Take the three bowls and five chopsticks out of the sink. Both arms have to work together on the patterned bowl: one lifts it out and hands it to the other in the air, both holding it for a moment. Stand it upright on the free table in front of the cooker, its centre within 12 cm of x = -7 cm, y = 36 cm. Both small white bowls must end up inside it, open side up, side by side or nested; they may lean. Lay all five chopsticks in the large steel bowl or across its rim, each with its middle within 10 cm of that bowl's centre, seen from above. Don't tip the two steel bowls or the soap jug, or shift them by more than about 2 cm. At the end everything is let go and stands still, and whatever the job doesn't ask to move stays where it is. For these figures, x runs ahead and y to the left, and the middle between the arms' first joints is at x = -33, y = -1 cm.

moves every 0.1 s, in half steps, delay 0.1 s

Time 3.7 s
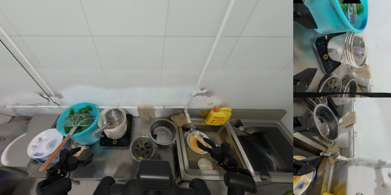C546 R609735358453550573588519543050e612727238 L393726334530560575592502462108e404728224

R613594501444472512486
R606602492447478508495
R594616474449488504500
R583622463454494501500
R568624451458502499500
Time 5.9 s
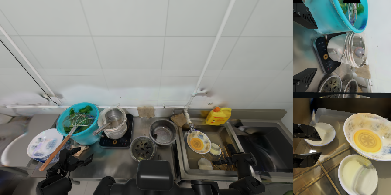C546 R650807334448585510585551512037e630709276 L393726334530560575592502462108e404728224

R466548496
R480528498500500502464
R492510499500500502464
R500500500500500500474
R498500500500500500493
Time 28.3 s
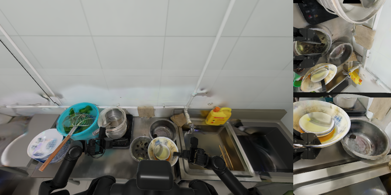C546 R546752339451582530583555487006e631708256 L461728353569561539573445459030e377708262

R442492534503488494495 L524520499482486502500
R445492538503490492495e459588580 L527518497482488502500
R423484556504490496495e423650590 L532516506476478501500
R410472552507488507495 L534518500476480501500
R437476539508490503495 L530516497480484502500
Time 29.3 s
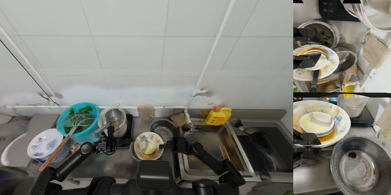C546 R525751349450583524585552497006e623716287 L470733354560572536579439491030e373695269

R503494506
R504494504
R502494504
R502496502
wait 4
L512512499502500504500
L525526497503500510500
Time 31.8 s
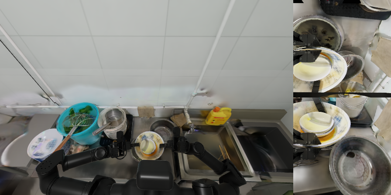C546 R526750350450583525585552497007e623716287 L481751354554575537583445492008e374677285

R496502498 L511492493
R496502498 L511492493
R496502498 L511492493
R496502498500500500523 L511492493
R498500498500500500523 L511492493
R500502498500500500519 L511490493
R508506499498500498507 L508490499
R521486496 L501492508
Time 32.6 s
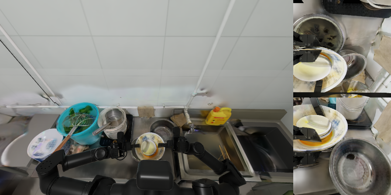C546 R524749350449582526584554498028e624714286 L482751351555575536582444491007e374677285

R532464498 L501492508
R548438501 L499494508
R554422500 L499496506
R565444511
R572476518e538432470
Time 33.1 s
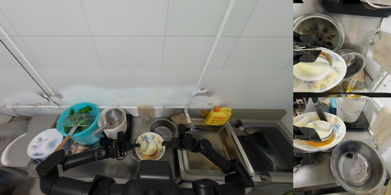C546 R534734349448582525584554499028e630705284 L482750352556575537582444490008e374680282

R586526526e535440458 L482500496502498498493
R595560531499504494500 L467502490502494498493
R609584535496504496500 L446510482498488498493
R617586537496502496500 L436508477498488498493
R627588535495506493500 L420506475500484496493
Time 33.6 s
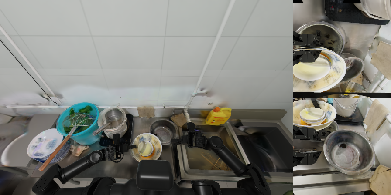C546 R553743357448581526584554500028e635694277 L474751349554574540582443494009e374696266

R623584532495506493500 L407508471500480496492
R628582523495510491500 L397514464498478498491
R627576517495514491500 L398514462498480498490
R633574501493516487500 L400514460498482498490
R633572495494520485500e505494476 L400514460498480496490
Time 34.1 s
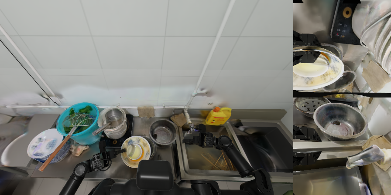C546 R586763365455584529587549491028e637693272 L448753341548572550581441508010e387713232

R637570483494524481500e504500466 L398514460498480496490
R632568473492526481500 L400514460496480496490e540484436
R633564465490530479500 L400514460496480498490e536482446
R633562463491532477500 L402516459498480498490
R631560463493532477500 L406526455498476496490
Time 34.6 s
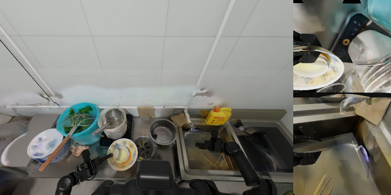C546 R619778360478592533589533468028e637696264 L421757332540572558577440522010e400713215

R633558465492532479500 L411530454498474496490
R633556463492532479500 L419540449498472496490
R633554463493532477500 L427544447498470496490
R629558462493532477500 L445546453498472496490e562504465
R629562462493530477500 L458542459500474496490e554498470
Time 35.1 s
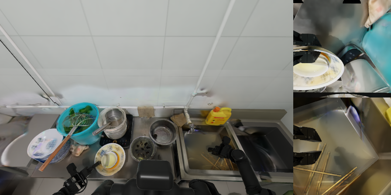C546 R649789354502595532582517446028e635702259 L401766321525572565569440540010e414716206

R611578462492528479500 L476536467500480496490
R592588466492528481500 L485532472498484496490
R556584470493520487500 L497514490500494496490
R531568479495514489500 L506502501e493478491
R512536487497508494500 L511496505e489478491
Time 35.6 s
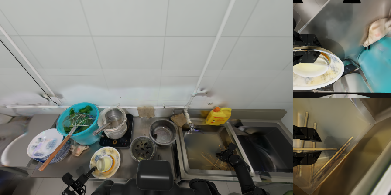C546 R672809348524594526569502427028e632708262 L393773314516571568562439549010e423717202

R503514490 L514500500
R507502495 L516500500
R505502494 L514498502
R505502493 L510498503
R505502493 L506498501
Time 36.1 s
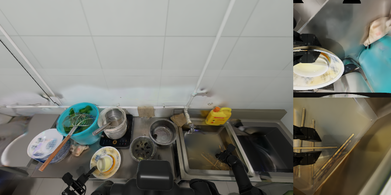C546 R672810347525594525568502426028e631710262 L394773314517572568562439549010e422715201

R505502494 L502500500
R502502496
hold
hold
hold
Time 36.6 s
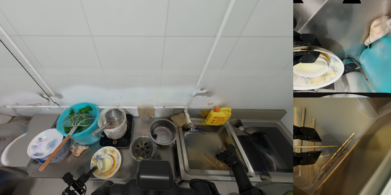C546 R672811346526594524568500426028e631710263 L395773314518571568562439549010e422714201

R504504502
R506510505
R502510504
R500512504
R501514506
R502512504
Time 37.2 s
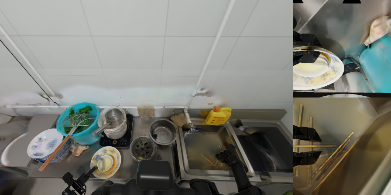C546 R674813347526594524568500426028e631711265 L395773314518571568562439549010e422714201

R499510506502498502500
R501512506
R500512504
R498512502
R496514502
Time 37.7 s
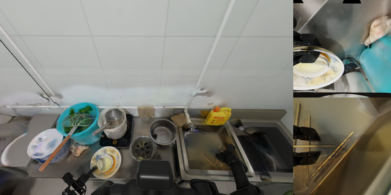C546 R675815349526593525568501427028e630713267 L395773314518571568562438549010e422714201

R496516500
R496514502
R498512502
R498510502
R498512502
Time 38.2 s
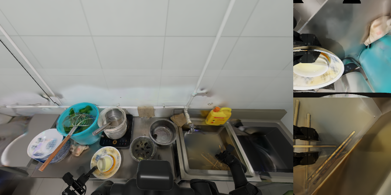C546 R675818348526594524568500427028e629714268 L395773314518571568562438549010e422714201

R498512502
R496512502
R494514499
R492518497
R500500500500500500500
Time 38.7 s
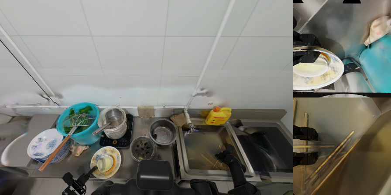C546 R676819350526593526568501427029e629715269 L395773314518571568562438549010e422714201

R500500500
hold
hold
R498504500500500500471
R498506500500500500471
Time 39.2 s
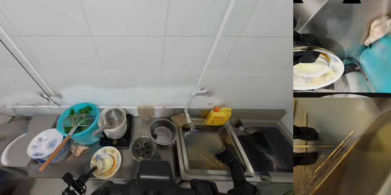C546 R676819350527593525568500427020e628715269 L395773314518571568562438549010e422714201

R496506500500500502480
R494506499
R492506497
R492506497
R494506497
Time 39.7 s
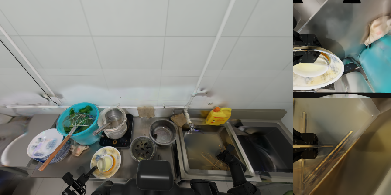C546 R677818350527593525568500427005e629713268 L395773314518571568562438549011e421714202

R494506497
R492506497
R494506497
R494506497
R494506497
R487482490 L492508501500500496490
R480460484 L486518500499500492490
R478422481502500502496 L482524500499500492490
R470400482504500502496 L484524500499500492490e471488507
R445400506509500505496 L484524502499500492490e469486509
R420410527515500510496 L482526498497500492490
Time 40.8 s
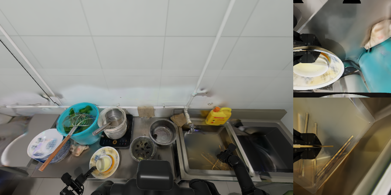C546 R667801348523593527567505426005e632708257 L390778315522570568558434549011e416714203

R407410538521502512496e484526450 L490516497499500494490
R407406542523502513496e477534455 L494512495
R401406541524502515496 L497510494498500502515
R399406539522500517496 L499508494498500502515e494486495
R394412530520498518496 L497510492496498502513e493482495
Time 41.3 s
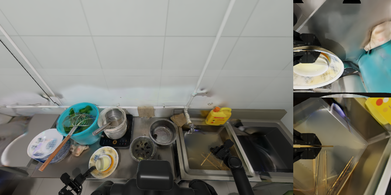C546 R641779357511589543564527428005e628713247 L389778316525567570555431547020e413713204

R392416528520498518496 L500516484492500501506
R385422521520496520496 L491494487
R379426516520494522496 L482478482
R378432508517492524496 L468462476
R375436504515490524496 L465454472
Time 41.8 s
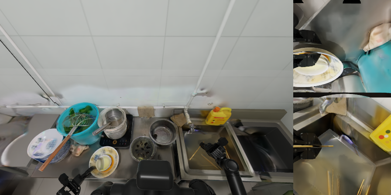C546 R611761361491582557559550437005e623720243 L387774313525569568555432548025e411708203

R374436508516490522496 L463452470
R372440514516490520496 L463452470
R375446536519494512496 L470454462
R377452556522496504496 L475456455e506446481
R384462579525498495496 L483466454e512452479
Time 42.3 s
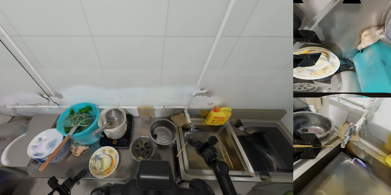C546 R581748367478570568555566449005e617728249 L380762305525569568556432548025e410699200

R394470597526500487496 L489474458
R405478610527502479496 L495488475
R416482619527506477496 L497498492
R425486612525506479496
R430486603520506480496
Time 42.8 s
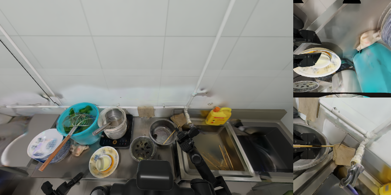C546 R561744394495555583566565461005e606738271 L379758300525569568556433549025e412694198

R447516576516504486496
R458542554511502491496
R481570522503502494496e459522489
R492572503e471520475 Le498486498
R503572494 Le498486498
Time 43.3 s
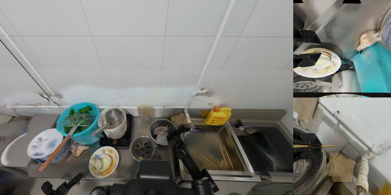C546 R552754406500548588570562466005e594744279 L379758299524570568556433549025e412694198

R505564494
R502538496
R502516498
hold
hold
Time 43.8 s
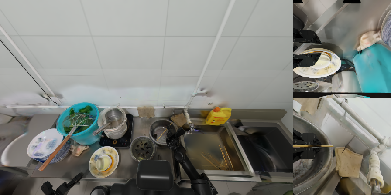C546 R552762405501549587570562465005e592745275 L379759299524570567556433549025e412692198

hold
hold
hold
R502498500500502500514
R502498498500500500512
R500498498500500500510
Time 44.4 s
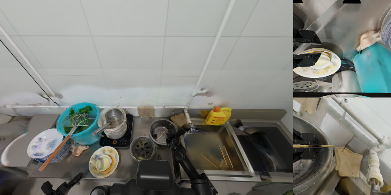C546 R552762405501549587570562464009e592745275 L379759299524570567556433549025e412692198

R500498496
R499476488
R501454478
R508432467498496496500
R515426455497492494500
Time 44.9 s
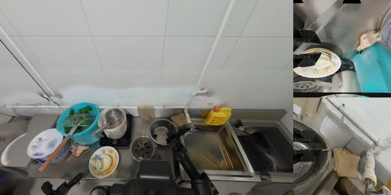C546 R552754401501550587571561464015e596743275 L379759299524570567556433549025e412692198

R535456456491484489500
R549492455486476484500e581456477
R572516450476466477500e605428476
R579522443471456473500
R593518442469454468513
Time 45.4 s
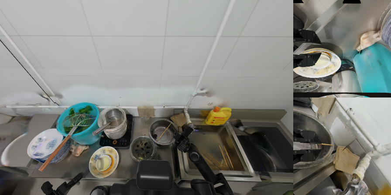C546 R563752388485565575586545478015e616728272 L379759299524570567556433549025e412692198

R595520440469454468513
R605526442469454468510
R614536438467454468500
R624552450473462473500
R629560462476468477500
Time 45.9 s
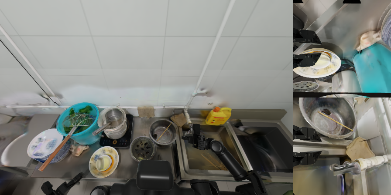C546 R587761373478586546598520510028e635700272 L379759299524570567556433549025e412692198

R626572468480476482500
R623572478485482486500
R619580481487486488500e500502500
R619586481487488490500e498508504
R612584485489488493500
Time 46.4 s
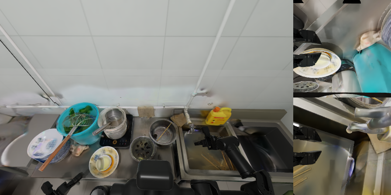C546 R616778368481593532596511525028e636693273 L379759299524570567556433549025e412692198

R614582485489488491500
R611580466485480486500
R604580453481474486500
R593570430476468481500
R578562414474466479500
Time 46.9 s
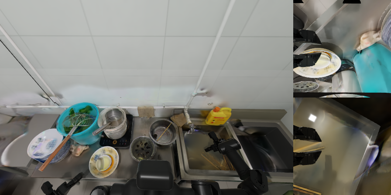C546 R646799358489598514589504545028e635697275 L379759299524570567556433549025e412692198

R555544426478470481500
R541534440481476486500
R519516472491488493500
R507506489
hold
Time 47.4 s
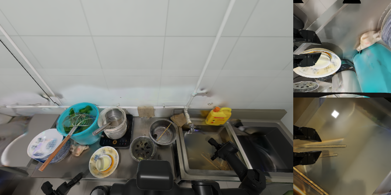C546 R654806346497600500581502559028e635697275 L379759299524570567556433549025e412692198

hold
hold
R500514500
R498530500500498500500
R494548499
R494554497500498498500
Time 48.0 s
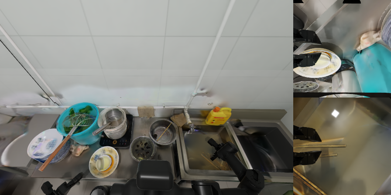C546 R654811346498600500580502560028e634700276 L379759299524570567556433549025e412692198

R494550499
R494542499500498500500
R498530500
R500520500
R500510502500500500472
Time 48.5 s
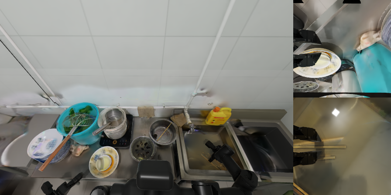C546 R654820346498600501580501560028e631706277 L379759299524570567556433549025e412692198

R500504502502498500472
R496504500500498500481
R496504496
R496504496
R496506496
